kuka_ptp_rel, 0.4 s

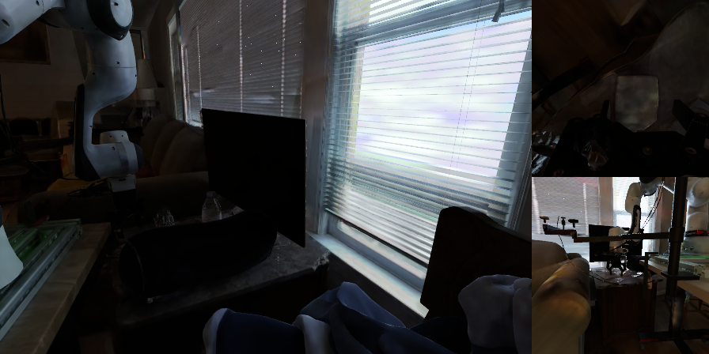R joints 59 50 8 -122 -48 166 142, 484 -136 49, -1 -3 -100, 87 -49 0, 88. Camera -486 -344 490, 93 -26 -26, -27 -96 1

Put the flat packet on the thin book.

PTP_REL {A1 0.75, A2 3.72, A3 -1.05, A4 2.77, A5 -0.60, A6 0.98, A7 0.03}
